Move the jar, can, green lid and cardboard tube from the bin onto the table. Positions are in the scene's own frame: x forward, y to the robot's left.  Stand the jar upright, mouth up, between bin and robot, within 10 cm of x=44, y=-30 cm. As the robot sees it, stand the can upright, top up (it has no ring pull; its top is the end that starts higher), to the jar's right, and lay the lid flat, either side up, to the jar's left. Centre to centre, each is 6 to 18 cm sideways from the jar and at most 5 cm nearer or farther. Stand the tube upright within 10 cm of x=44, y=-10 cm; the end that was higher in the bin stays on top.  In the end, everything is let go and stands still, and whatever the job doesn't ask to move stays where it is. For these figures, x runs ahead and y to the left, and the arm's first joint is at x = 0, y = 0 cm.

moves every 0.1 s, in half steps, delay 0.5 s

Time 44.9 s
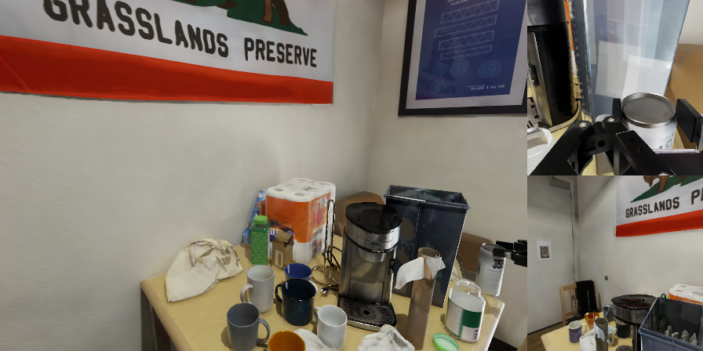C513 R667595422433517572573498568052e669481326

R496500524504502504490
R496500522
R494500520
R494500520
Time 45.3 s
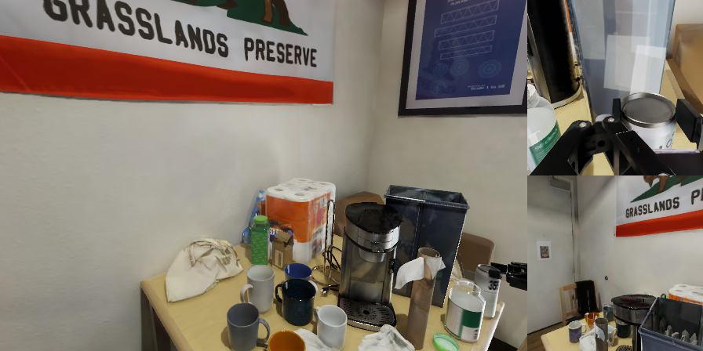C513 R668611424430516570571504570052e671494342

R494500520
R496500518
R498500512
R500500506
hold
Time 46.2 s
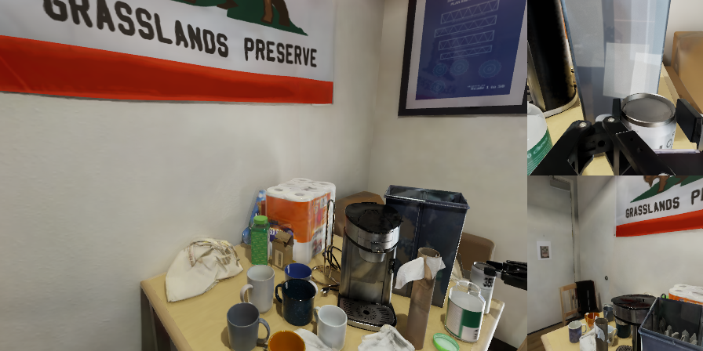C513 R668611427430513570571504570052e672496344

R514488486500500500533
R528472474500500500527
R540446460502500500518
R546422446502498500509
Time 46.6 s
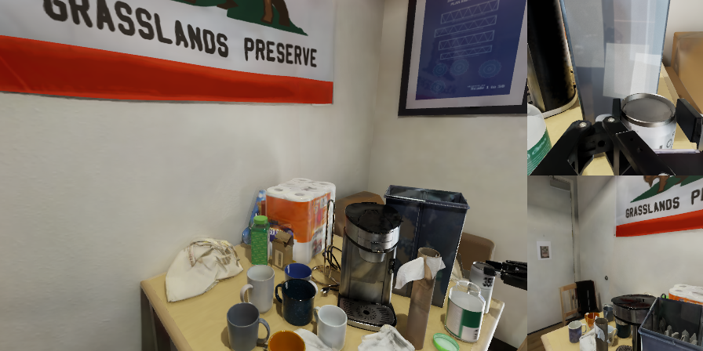C513 R668611428430513570571504570052e672497344

R538400446
R526382448502496504500
R508398458502496506500
R492422466502496508500
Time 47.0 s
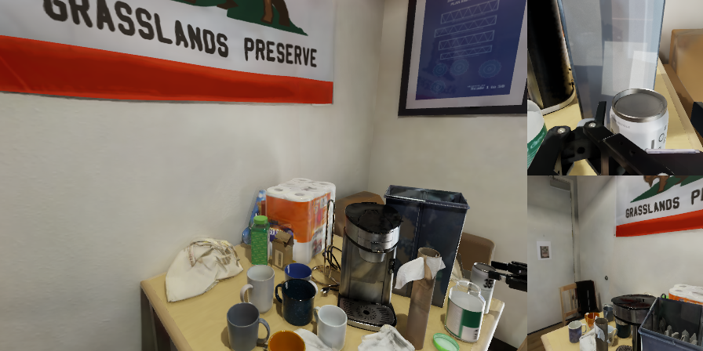C513 R670612427431514571572504569080e673496343

R484448472500498508500
R482466476498496506500
R484472478498496506500
R486470480498496506500
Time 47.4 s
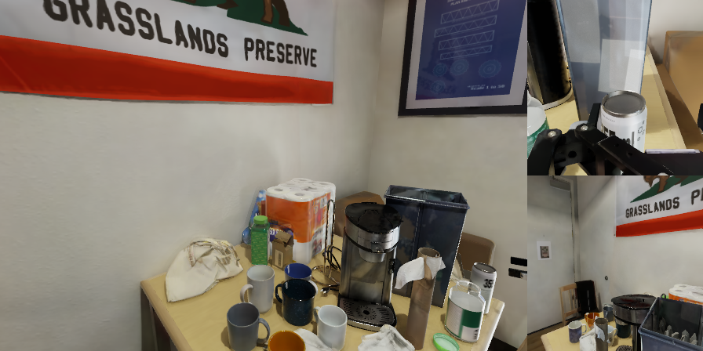C513 R678604422431515571572501569085e675492339

R488470484
R492474488
R496482492
R496492496
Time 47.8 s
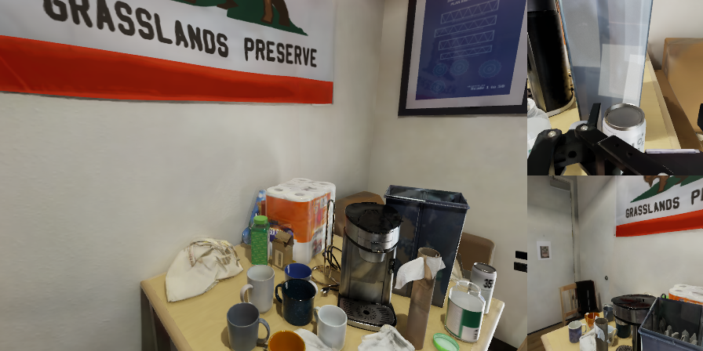C513 R679600421431514571572502569085e675489335

hold
R498506502
R500506502
R502506502
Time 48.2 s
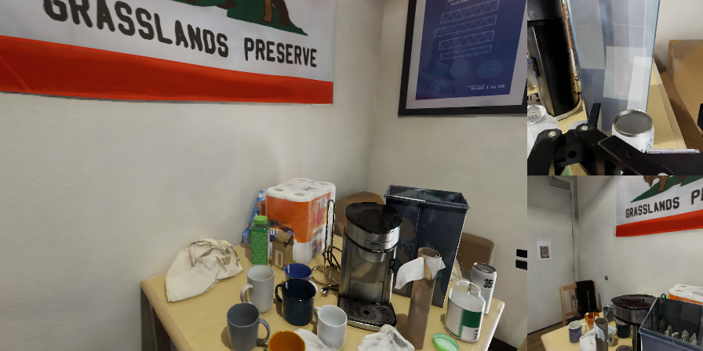C513 R677597419430513570571504570085e675487333

R504506502
R504506502
R504506502
R502506502
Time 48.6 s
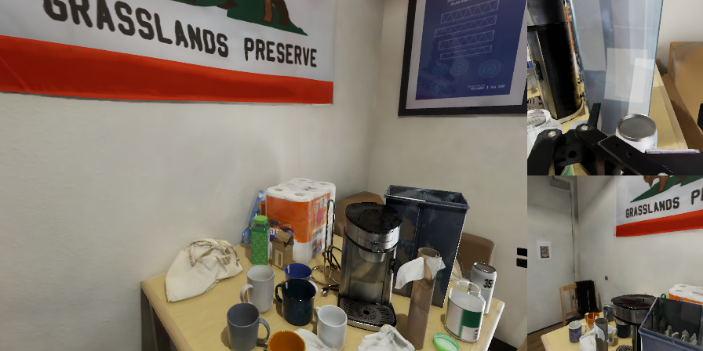C513 R677596418430513570571504570085e674486331

R502506504
R502506504
R502504504
R502502504
R502500504
R502500504
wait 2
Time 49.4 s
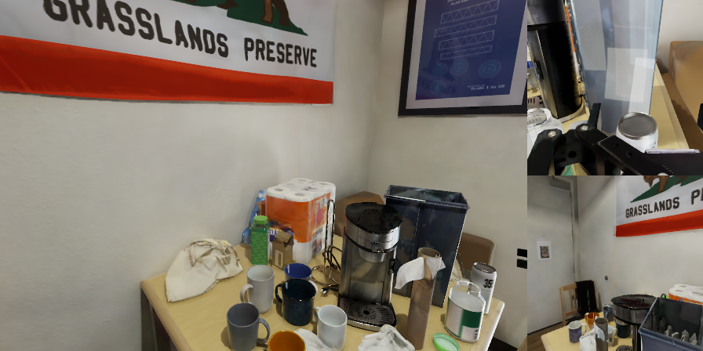C513 R677596418430513570571504570085e674486332

hold
hold
hold
hold
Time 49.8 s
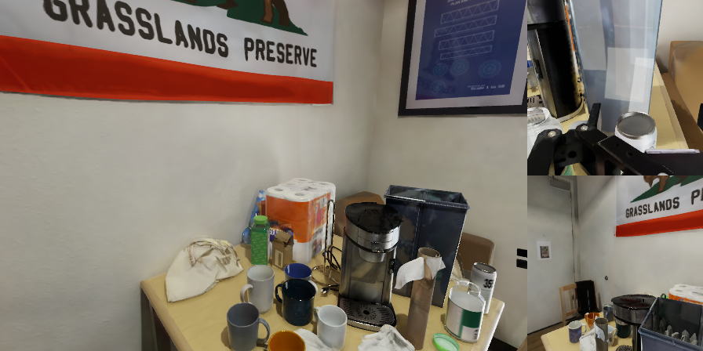C513 R677596418430513570571504570085e674486332

hold
hold
hold
hold
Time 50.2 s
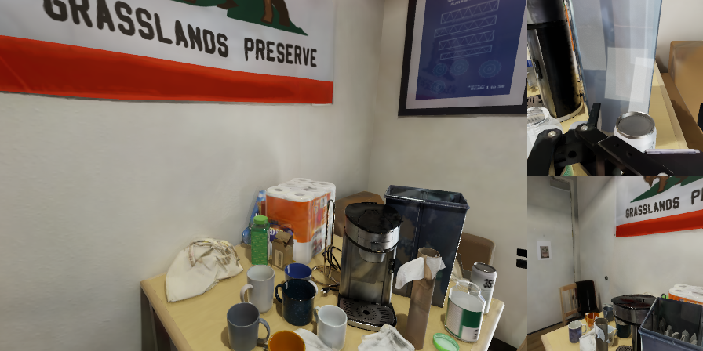C513 R677597419430513570571504571085e674486332

hold
hold
hold
hold
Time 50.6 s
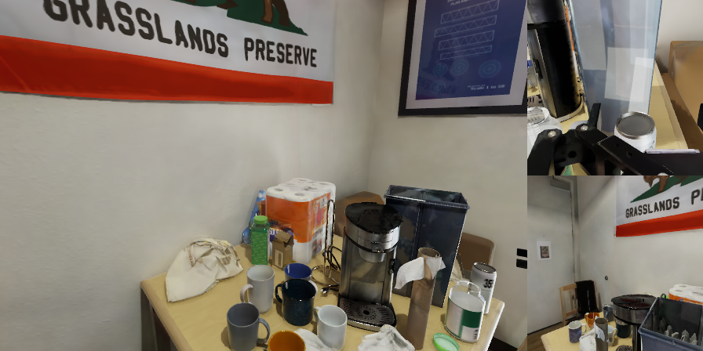C513 R677597419430513570571504571085e674486332

done
